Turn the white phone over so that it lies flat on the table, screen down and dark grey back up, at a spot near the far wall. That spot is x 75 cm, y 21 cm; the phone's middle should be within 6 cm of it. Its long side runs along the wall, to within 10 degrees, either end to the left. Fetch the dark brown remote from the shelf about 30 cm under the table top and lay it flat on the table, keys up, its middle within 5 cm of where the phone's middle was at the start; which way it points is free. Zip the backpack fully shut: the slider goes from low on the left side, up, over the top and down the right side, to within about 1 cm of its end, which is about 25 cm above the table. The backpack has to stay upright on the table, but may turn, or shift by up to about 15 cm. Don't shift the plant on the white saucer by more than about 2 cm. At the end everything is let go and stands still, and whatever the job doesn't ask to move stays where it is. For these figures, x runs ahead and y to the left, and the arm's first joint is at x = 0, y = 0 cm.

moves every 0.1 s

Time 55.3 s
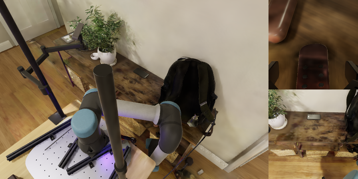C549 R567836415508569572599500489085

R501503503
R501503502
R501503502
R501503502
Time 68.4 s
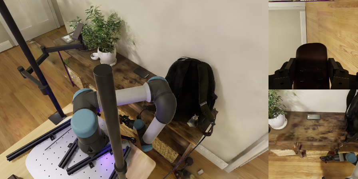C549 R473812437422526558518597481041

R487490501497498503490
R488490501497498503490
R488490500498499503490
R488489500497499502490
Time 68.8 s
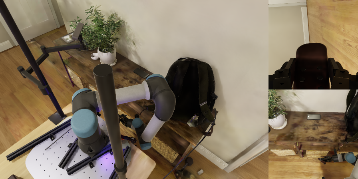C549 R468809437420524555514597478041

R489488500497499501490
R489488501496498501490
R489488501497498501490
R488488501496498502490
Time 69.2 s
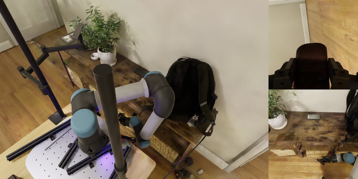C549 R462805437419525552512596474041

R488488501497498501490
R489489501497498501490
R490489501497498500490
R491487501496499500490
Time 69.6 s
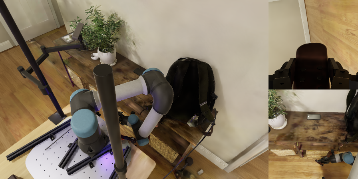C549 R458801437417526550512595470041

R491486501496499499490
R491486501496498498490
R491486501496498498490
R491486501496498498490
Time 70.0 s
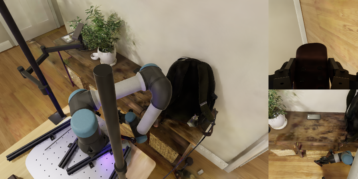C549 R455797437417530547514593466041

R490486501496498499490
R492488501496498499490
R494487501496498497490
R496486502496499495490
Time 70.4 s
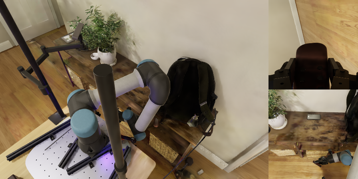C549 R451792438416534543517591461041

R495484502495498494490
R495484503495498495490
R496483502495498495490
R496483503496498494490
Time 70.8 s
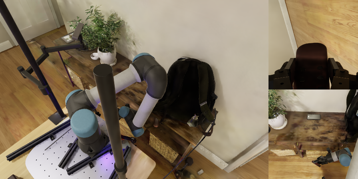C549 R450787439418542539523587456041

R498488501497499496490
R499489503497499495490
R501488503497500494490
R500484505496499492490
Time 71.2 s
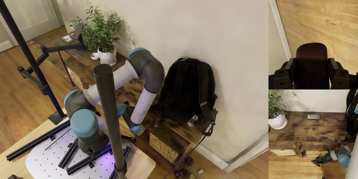C549 R449783440421549536530583453041

R501484504496499492490
R501484505496499491490
R502484505497500491490
R503484505497501491490
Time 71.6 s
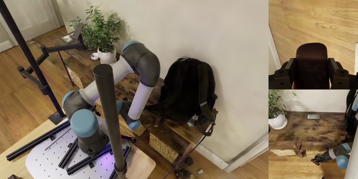C549 R449777441426559534539577449041

R504484505498501491490
R504484506498501491490
R503484506498500491490
R504485506498501491490
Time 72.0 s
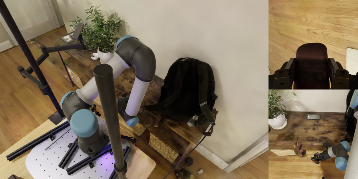C549 R451772444434567533546571447041

R504485506498501491490
R505485507498502491490
R505484507498502491490
R506485506499502491490
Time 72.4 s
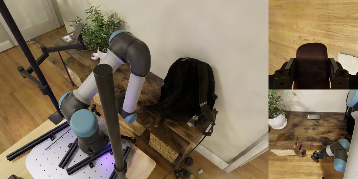C549 R452767446442575532552564444041

R506485506499502491490
R506486507499502491490
R507485508499503491490
R507486508500503491490
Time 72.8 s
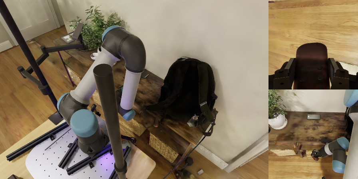C549 R454762448452581533557558442041

R507486507500503492490
R507487507500503492490
R508486508500504492490
R509487509500504491490
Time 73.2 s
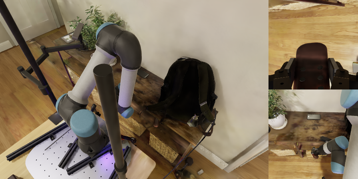C549 R457758451462586535560552439041

R509487509500504491490
R509488508500503491490
R509488508500504492490
R510489509500504492490
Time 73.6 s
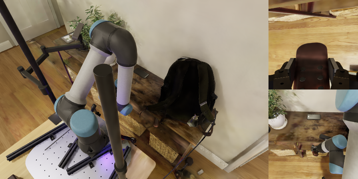C549 R460754454473589536562545436041

R511489510500504492490
R512489510500504491490
R512489510500504491490
R508492507501503494490
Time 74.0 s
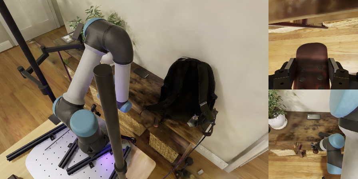C549 R464751457484591537563538433041

R509493508501502495490
R510493509501503494490
R513493511501504493490
R513493511501505492490
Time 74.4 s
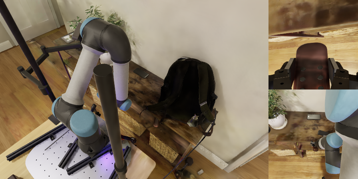C549 R467749460492592538563535431041

R514492512501504493490
R511493510500503494490
R511494510501503494490
R512495510501504493490
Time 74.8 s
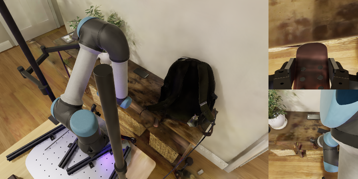C549 R471747464500592539563530428041

R514495511501504493490
R514496511500504493490
R514496511501504493490
R513496511501504493490
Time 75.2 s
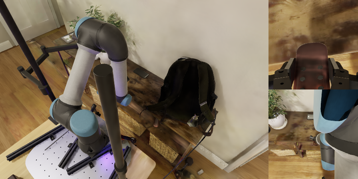C549 R476746468511591539561525425041

R513497510501503494490
R513499510500503494490
R514500510500504493490
R514500511500504493490
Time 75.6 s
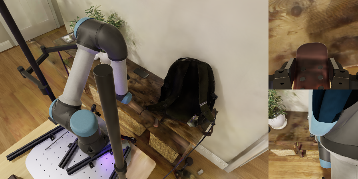C549 R481745471520590539560521423041

R514499511501504493490
R513499511501503494490
R509500507501502496490
R509501507500502496490
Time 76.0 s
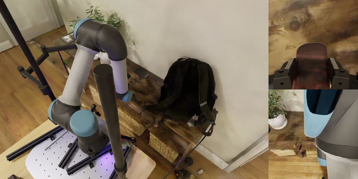C549 R484745475527588539558518421041

R511502507500503495490
R514502510500504493490
R514502510500504493490
R514502510500504493490
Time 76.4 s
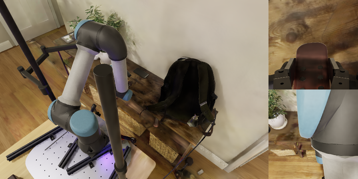C549 R489745478535585538556513418041

R514502510501504493490
R513503510501504493490
R513503510501503493490
R513504509500504493490
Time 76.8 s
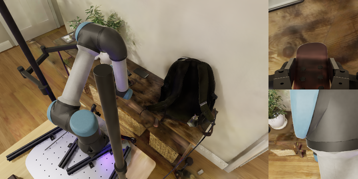C549 R494746482544582537553509416041

R514504509500504492490
R514504510500504492490
R511503508500503494490
R511504507500503494490
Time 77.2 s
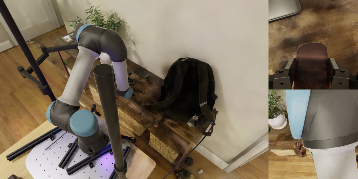C549 R499747485553577535550505413041

R510505507500504494490
R512506508501504493490
R510506507501504494490
R509505506500503494490
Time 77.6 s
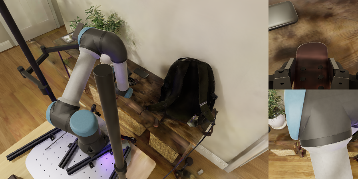C549 R502749487560573533547502412041

R506504504500502496490
R504505502
R502507501500501499490
R502509501
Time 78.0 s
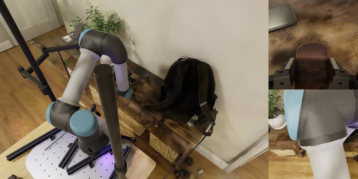C549 R504751488563571532545501411041

R502508501500501498490
R502508500
R502506501
R502505500
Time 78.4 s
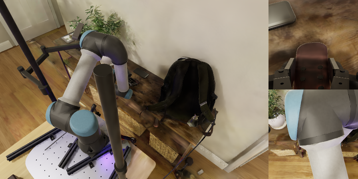C549 R504754489564570532544500410041

R501504500
R501505499
R501505500
R501505500
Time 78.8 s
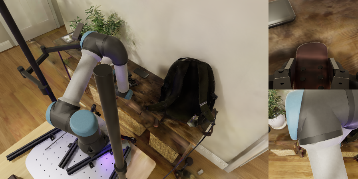C549 R504755489564570532544500410041

R501504500
R500504500
R500503500
R501503500
